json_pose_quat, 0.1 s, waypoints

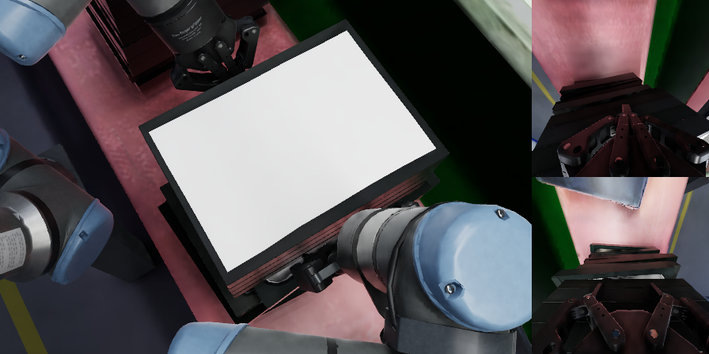R 355 -32 240, 0 27 -96, -100 2 0, 87. L 360 207 251, 26 -38 -89, 96 -2 29, 0. Camera 219 -84 831, 17 28 -95, 85 -53 0
{"right": {"position": [0.355, -0.032, 0.240], "rotation": [0.095, -0.692, 0.709, 0.096], "gripper": 0.087}, "left": {"position": [0.360, 0.207, 0.251], "rotation": [0.236, 0.715, 0.658, -0.033], "gripper": 0.000}}

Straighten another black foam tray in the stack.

{"right": {"position": [0.355, -0.039, 0.234], "rotation": [0.096, -0.689, 0.712, 0.096], "gripper": 0.088}, "left": {"position": [0.360, 0.213, 0.244], "rotation": [0.239, 0.717, 0.654, -0.035]}}
